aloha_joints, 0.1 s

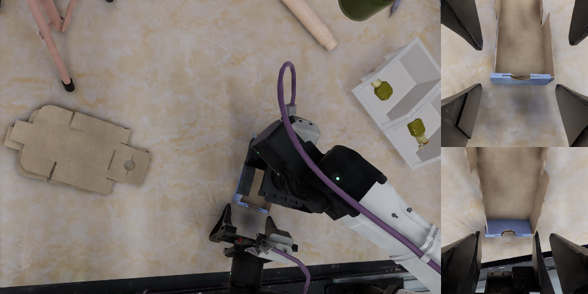R joints 43 115 92 -68 4 59, 249 -46 67, 2 -6 -100, -28 -96 5, 90. L joints -78 103 36 29 -54 -34, 199 -22 32, 89 -29 -37, -30 -95 2, 91. Camera 302 199 703, 5 -24 -97, -1 -97 24
[-1.368, 1.794, 0.626, 0.504, -0.939, -0.586, 1.00, 0.759, 2.002, 1.607, -1.192, 0.076, 1.033, 0.99]

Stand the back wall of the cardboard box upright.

[-1.384, 1.822, 0.599, 0.565, -0.963, -0.550, 1.00, 0.728, 2.006, 1.600, -1.075, 0.190, 1.021, 1.00]
